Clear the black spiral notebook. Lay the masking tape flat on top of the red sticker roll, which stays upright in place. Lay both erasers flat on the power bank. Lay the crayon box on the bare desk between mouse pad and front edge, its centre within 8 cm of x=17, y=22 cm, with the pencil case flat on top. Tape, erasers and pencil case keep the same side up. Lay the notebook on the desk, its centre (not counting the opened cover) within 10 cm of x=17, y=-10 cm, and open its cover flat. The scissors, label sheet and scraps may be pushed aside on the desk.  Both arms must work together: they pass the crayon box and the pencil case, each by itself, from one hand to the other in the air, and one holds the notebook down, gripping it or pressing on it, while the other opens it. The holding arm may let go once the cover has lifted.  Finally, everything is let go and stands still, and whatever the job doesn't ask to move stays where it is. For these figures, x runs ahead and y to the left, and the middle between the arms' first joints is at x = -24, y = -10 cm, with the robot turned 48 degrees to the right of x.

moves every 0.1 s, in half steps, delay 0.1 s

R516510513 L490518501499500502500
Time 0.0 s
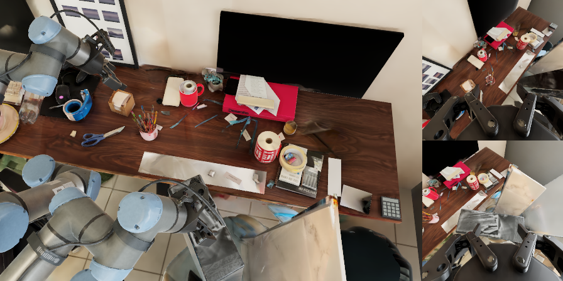C559 R497727325541588523553498415088 L426725444543588522549498413088

R531518525499498502500 L482536502497500505500
R560538551498494503500 L461574505495502511500
R579550566497492505500 L451598506493504514500
R597560582497490505500 L437622509492504519500
R602562586496490507500 L435626508491502518500
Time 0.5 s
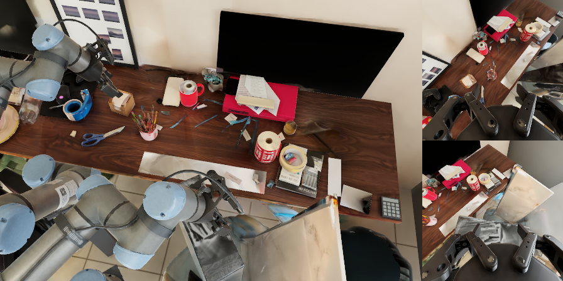C559 R508734334538589524556498417088 L419739445537591519548499412088

R607564589496490507500 L431630510492502519500
R607564589496490507500 L431632510491504518500
R607564589497490505500 L431632510491504521500
R607566589497490505500 L431632510490504519500
R607566589497490505500 L432632508491502521500
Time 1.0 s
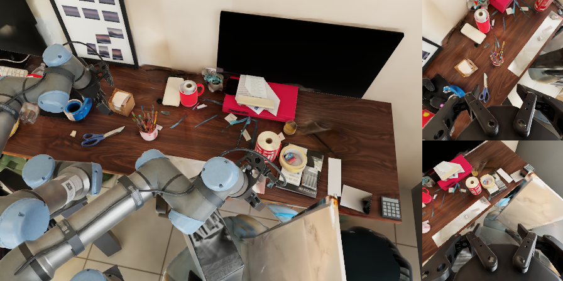C559 R532749354532592523562498422088 L403768447523597511546500411088

R607566589497490505500 L432632508491504518500
R607564589497490505500 L432632508491504521500
R607566589496490507500 L431632510490504519500
R607566589494490506500 L437624509491502518500
R605566588494490506500 L441616507492502516500
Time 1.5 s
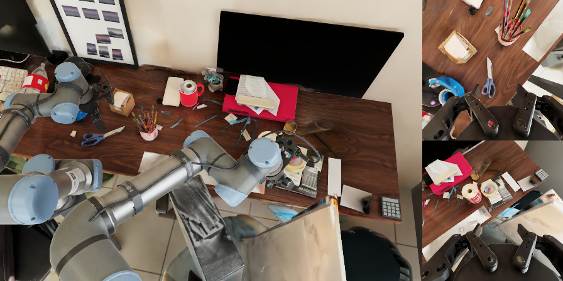C559 R556764375526594523568499427088 L388798449508600504543500410088

R605566588497490505500 L456586505494502513500
R605566588496490507500 L467564502496502509500
R603576587496490507500 L484528502
R598582584496490507500 L493514500
R574600565498494503500
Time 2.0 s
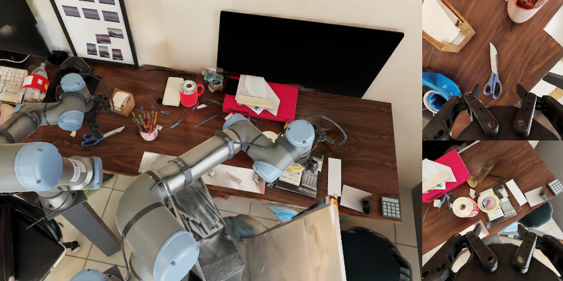C559 R580780395520596521574500433088 L380814450500600500542500409088

R555608551
R529596529
R520570520
R507534507
R502518504
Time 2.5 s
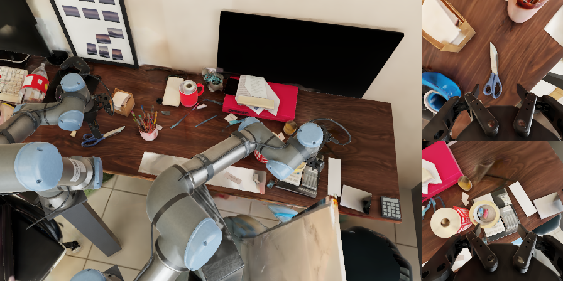C559 R589798404518596521575500434088 L380814450500600500542500409088

hold
hold
R504516505500500500489 L501520503500500500487
R510530511500500500489 L502538508500498500487
R517552518500500500471 L502556511500498500471
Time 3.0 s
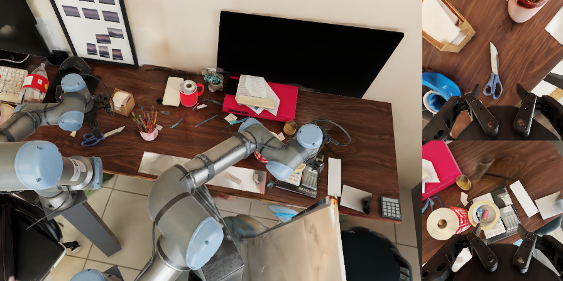C559 R590801404518596521575500434082 L380816451500600501542500409081

R522562524500500500481 L502560511500496500484
R520558520500500500474 L501552506500498500484
R516544515500500500490 L501540503
R508532510500500500493 L502530501
R506528509 L502530501
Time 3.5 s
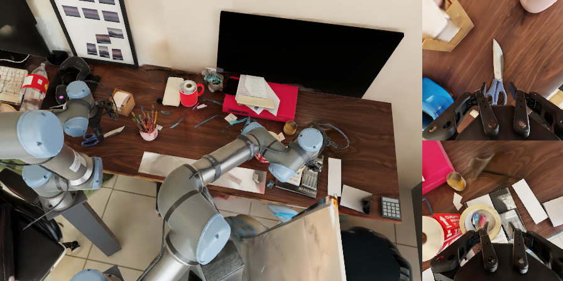C559 R594813408518596521575500434050 L380827452500600501544501410058

R504526508 L501518498498500499460
R507524507 L501506498498500499460
R504516505500500500460 L501500498500500500460
R503506502500500500460 L501500503500500500460
R500500500500500500460 L501500503502500501460
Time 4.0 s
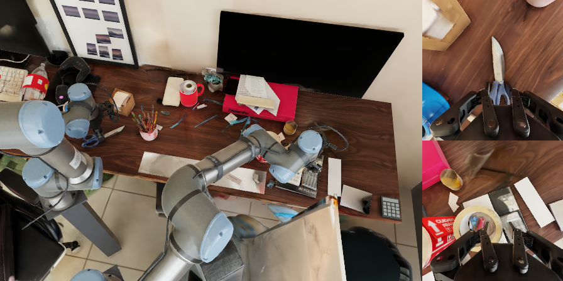C559 R595818409518596521575500434041 L380830452500600500544500410042

R500500500500500500468 L502498501500500500460
R500500500500500500482
R500500500500500500482
R500500500500500500482
hold
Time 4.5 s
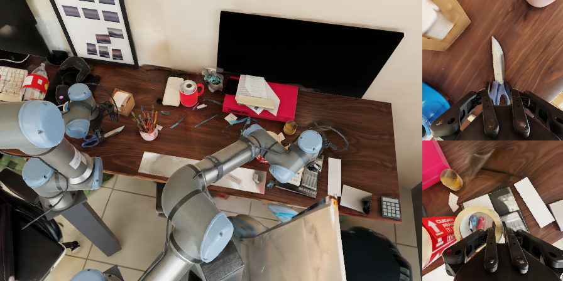C559 R595818410518596521575500434018 L380830452500600500544500410042

R497496493 L497492501500496500490
R494494487 L493486500500490500490
R490494475 L478488497500466500490
R490494467 L466496497500446500490
R490494465 L457502493500430500490
R490494467 L455502492498432499490
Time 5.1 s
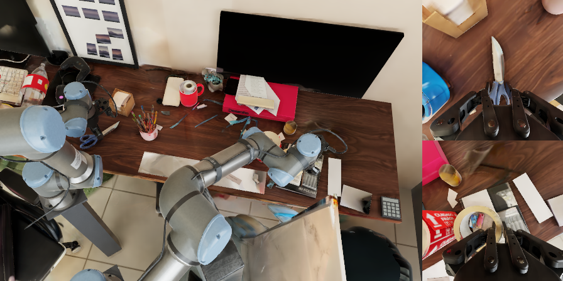C559 R593818405518596520575500434018 L376828452500600501563500423042

R491494470 L455500492498432499490
R491494470 L455500492498432499490
R494494480 L462502492499438502490
R499494490 L465502491499444502490
R503478507 L480502494499468502490
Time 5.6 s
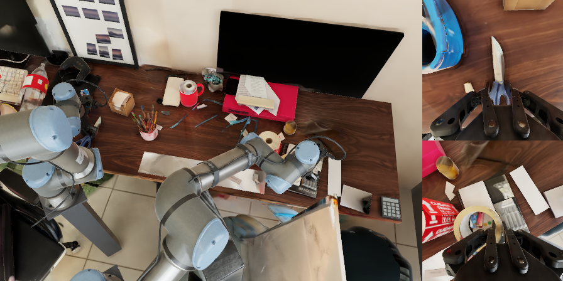C559 R591818399518596520575500434018 L367828451500600500593500465041

R506464513 L491502496500486500490
R508434517 L499502497
R507414519
R505394518
R504388519 L502502497
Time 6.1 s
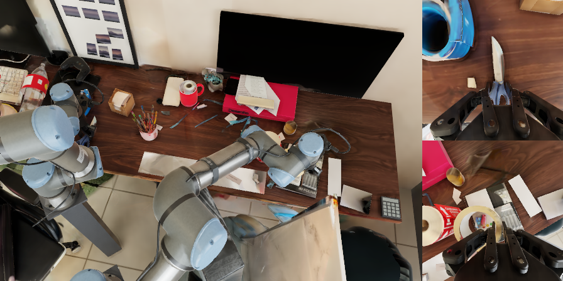C559 R592807402518596520575500434018 L365828451500600500597500474041

R480408535
R453430550
R424466565
R417486565
R414498566
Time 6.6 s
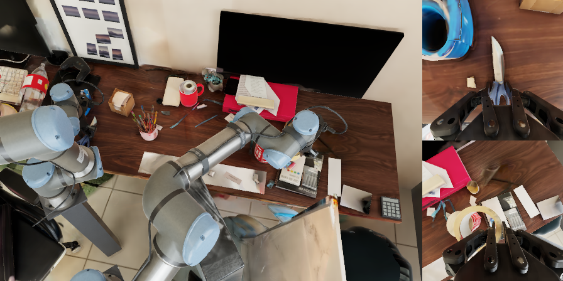C559 R583792412518596520575500434018 L365828451500600500597500474041

R418498563
R435496551
R451496538
R476494518
R490496508
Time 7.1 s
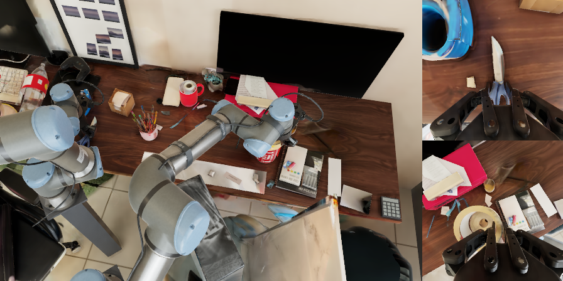C559 R568792423518596520575500434018 L365828450500600500597500474041

R502496501
R502496501
R502496501
R500496500
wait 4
R500510500 L500506500
R500522500 L500510500
R500532500 L499508502500500500517
R500536500 L499504502500500500517
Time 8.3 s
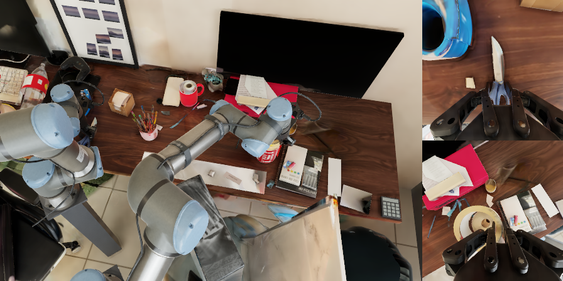C559 R568793424518596521575500434018 L365829450500600500597500474041

R500526500500500500527 L499500502500500500517
R500514500500500500527 L499500502500500500512
R500506500500500500527
R500504500499500502517
R500504500499500502505
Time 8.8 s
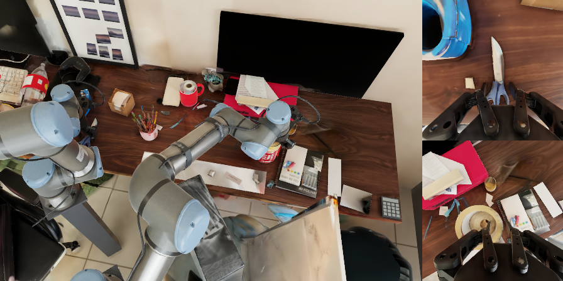C559 R568797424518596521575500434043 L365830450500600500597500474058

hold
hold
hold
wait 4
R500480500 L500478500
R500460500 L500458500
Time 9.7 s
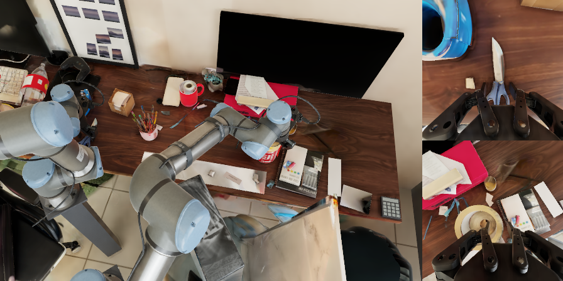C559 R568797424518596521575500434045 L365829450500600500597500474058

R519452482499502502507 L473426504
R539456463495506504507 L449410505
R564482439493510507518 L417398510500498500505
R574508431489512510511 L405398510500496500505
R581526424489512510523 L391402512500496500508
